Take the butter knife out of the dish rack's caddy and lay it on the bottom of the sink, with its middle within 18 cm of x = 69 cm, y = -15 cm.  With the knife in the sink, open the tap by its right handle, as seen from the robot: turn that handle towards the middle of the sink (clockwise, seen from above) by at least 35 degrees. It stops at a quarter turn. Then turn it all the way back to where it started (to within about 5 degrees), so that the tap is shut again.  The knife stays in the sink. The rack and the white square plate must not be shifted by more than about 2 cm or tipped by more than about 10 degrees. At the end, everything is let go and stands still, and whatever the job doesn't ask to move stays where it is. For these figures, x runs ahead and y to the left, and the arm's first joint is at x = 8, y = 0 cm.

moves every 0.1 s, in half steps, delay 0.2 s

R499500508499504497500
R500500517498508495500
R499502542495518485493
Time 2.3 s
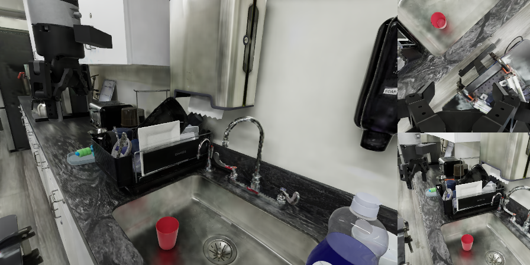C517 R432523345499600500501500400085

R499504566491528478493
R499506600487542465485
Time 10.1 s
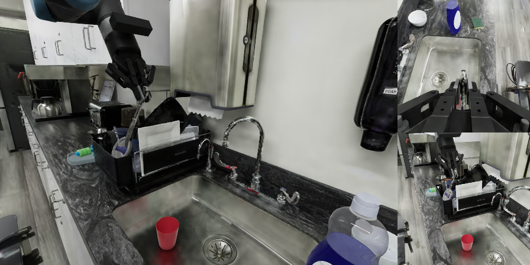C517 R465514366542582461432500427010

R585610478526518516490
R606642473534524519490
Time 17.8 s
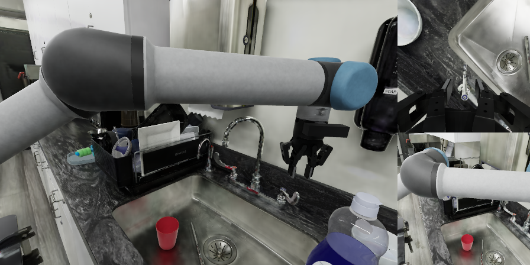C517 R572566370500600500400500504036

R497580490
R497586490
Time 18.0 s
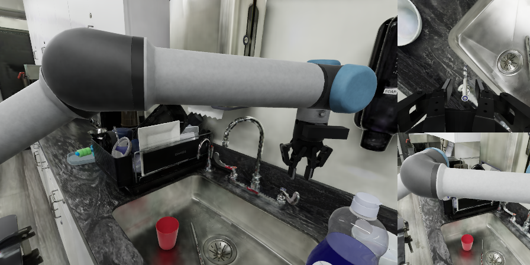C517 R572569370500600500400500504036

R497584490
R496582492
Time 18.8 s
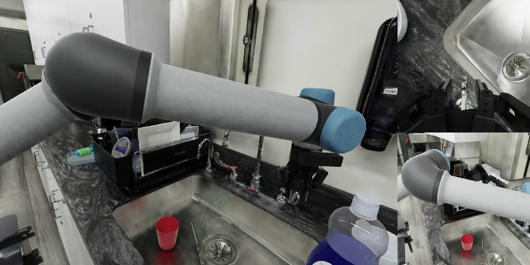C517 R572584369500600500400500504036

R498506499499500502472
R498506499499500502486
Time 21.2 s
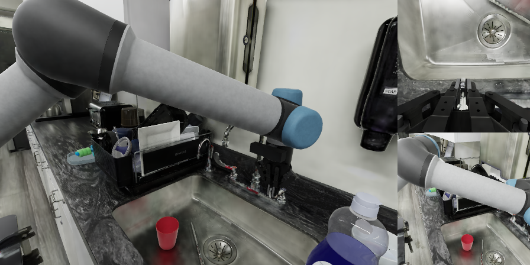C517 R556585376500600500437501578008

R497506503
R497506503
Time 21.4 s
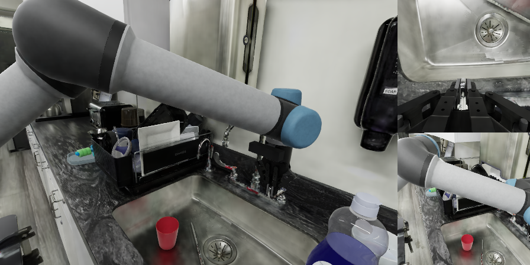C517 R556585376500600500439500579008

R497506501
R497506501
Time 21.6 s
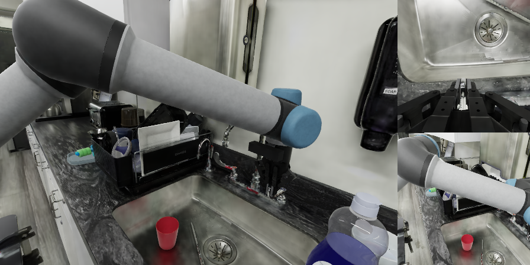C517 R556585376500600500439500580008

R497506501
R497506501
R497506501
R497506501
R497506501
R497506501
R501508498500492500493
R505510493500484500493
R512510485500470500493
R519510477500458500493
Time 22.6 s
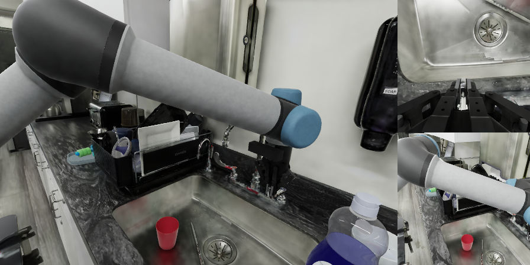C517 R556585377500600500438500579007

R529510472500444500493
R535510468500434500493
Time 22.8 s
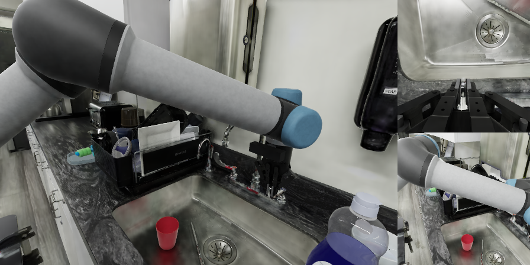C517 R556585376500600500433500575007

R541510468499428502493
R547510470499424502493
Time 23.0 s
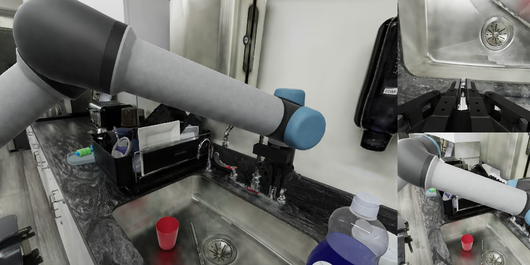C517 R558585374500600500425500566007

R548510475499424502493
R549510477499424502493
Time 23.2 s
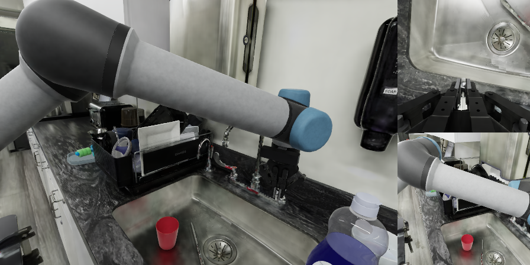C517 R561585372500600500416500554007

R547510483500430500493
R543510486500436500493
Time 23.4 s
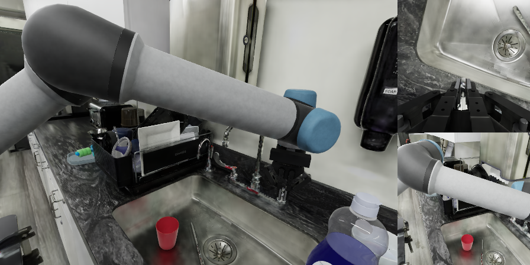C517 R564585370500600500408500539007

R537510492500446500493
R532510495499454502493
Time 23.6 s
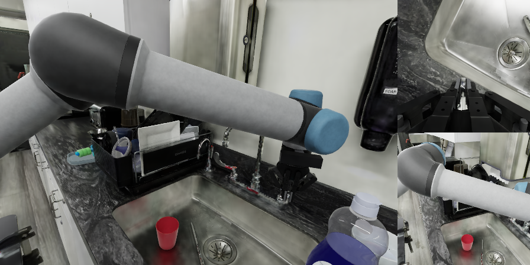C517 R567585369500600500403500526007

R523510496499466502493
R518510498499474502493
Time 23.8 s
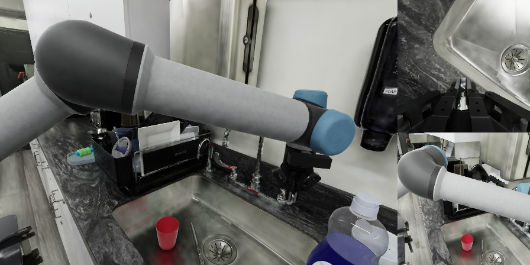C517 R569585369501600500401501515007

R511510500499484502493
R504510500499490502493
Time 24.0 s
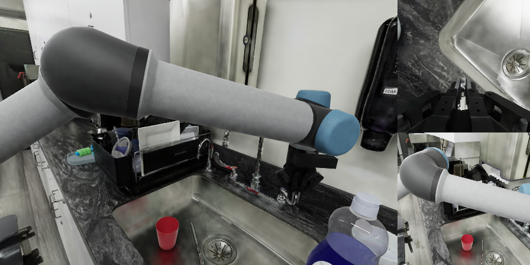C517 R571585369501600500400501508007

R503510499
R500510500
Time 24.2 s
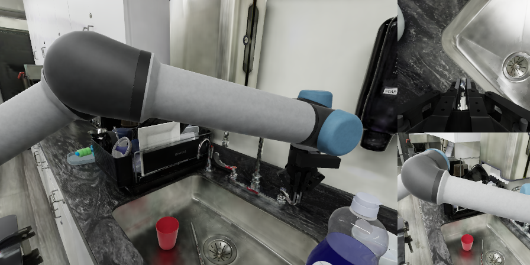C517 R571585369501600500400501505007

R500510500
R500510500
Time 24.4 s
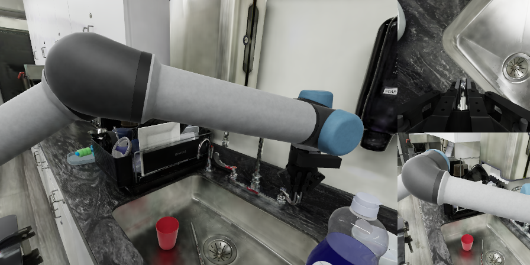C517 R571585369500600500400500504007

R500510500
R500510500
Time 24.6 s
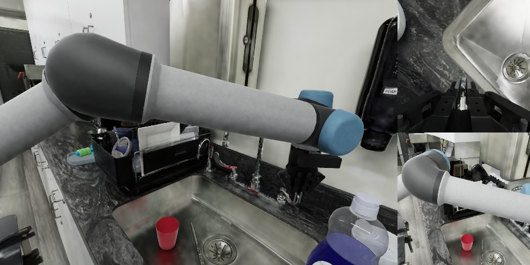C517 R571585369500600500400500504007

R500510500
R500510500
R500510500
R500510500
R500510500
R500508500500500500535
R500508500500500500535
R500508500500500500535
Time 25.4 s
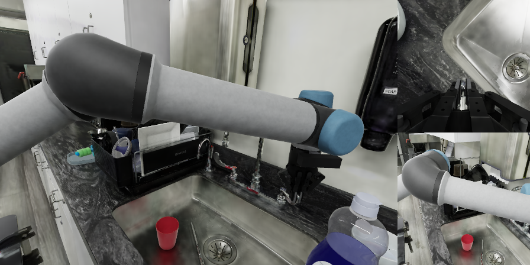C517 R571585369500600500400500504007

R500508500500500500535
R500500500500500500539
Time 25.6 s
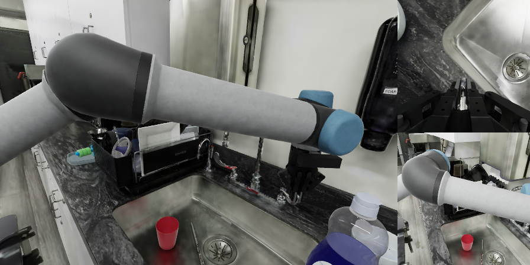C517 R571585369500600500400500504013

R498490499500500500525
R498462499500500500540
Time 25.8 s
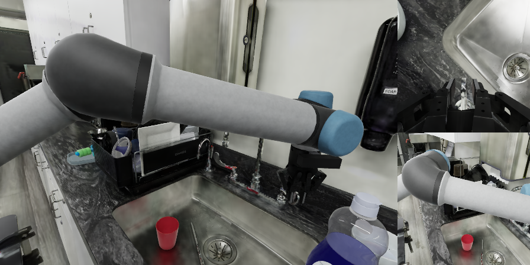C517 R571585369500600500400500504040

R498434499500500500538
R499404502500500500538
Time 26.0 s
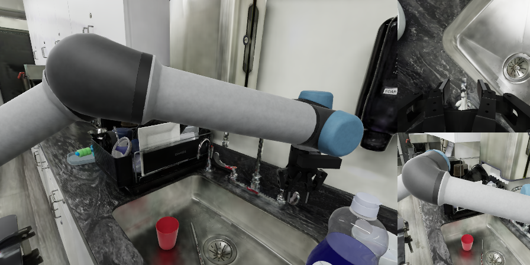C517 R571585369500600500400500504045

R500382504500500500533
R502380505500500500525
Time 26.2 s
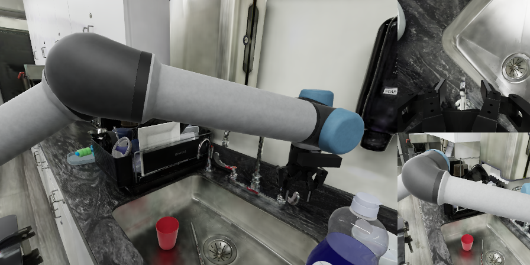C517 R571582369500600500400500504060

R502386507501500498512
R502406507
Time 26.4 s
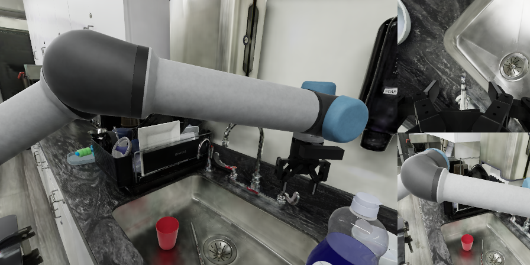C517 R571576369499600499400499504083

R500424506
R500444504
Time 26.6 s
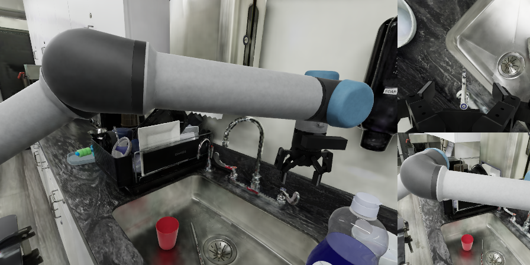C517 R571571369499600499400499504085

R500458504
R500468504
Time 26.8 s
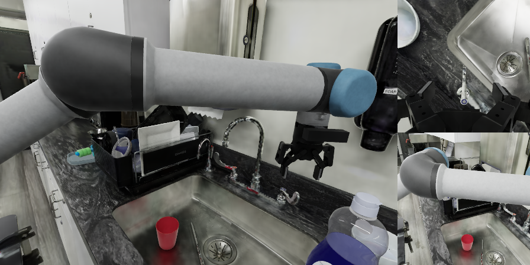C517 R571567369499600499400499504085

R499474504
R499478504
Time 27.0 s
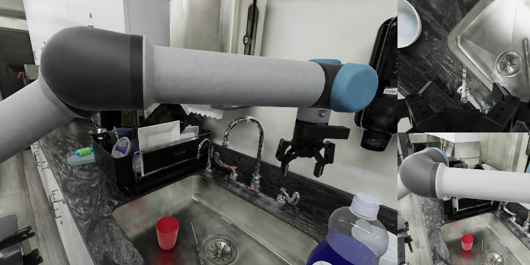C517 R571566369499600499400499504085

R499480504
R499482504
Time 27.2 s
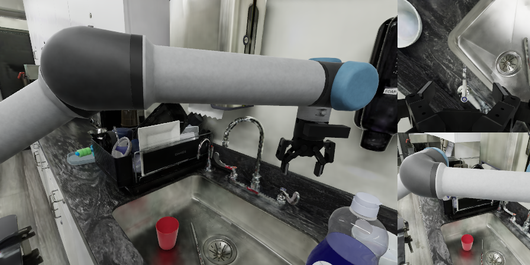C517 R571566369499600499400499504085

R499486502
R499492502
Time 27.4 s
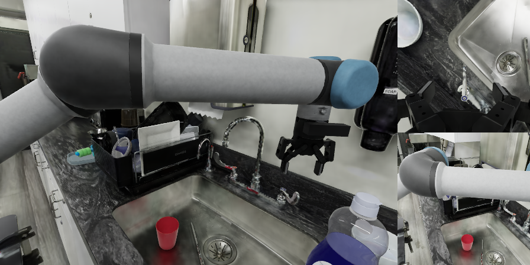C517 R571565369500600500400500504085

hold
hold
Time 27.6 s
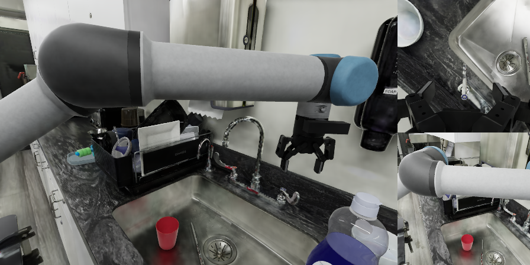C517 R571563369500600500400500504085

hold
R501504498
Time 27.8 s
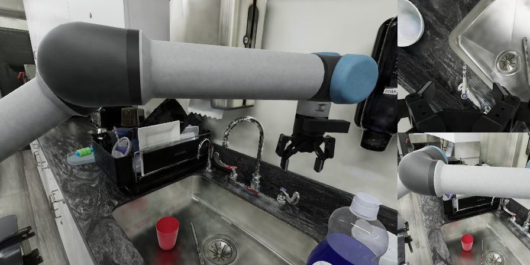C517 R571563370500600500400500504085

R501504498
R501504498
R501504498
R500504500
R500504500
R500504500
R500504500
R500504500
R500504500
R500504500
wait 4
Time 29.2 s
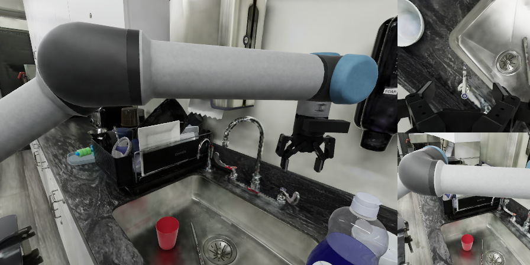C517 R571563370500600500400500504085

hold
hold
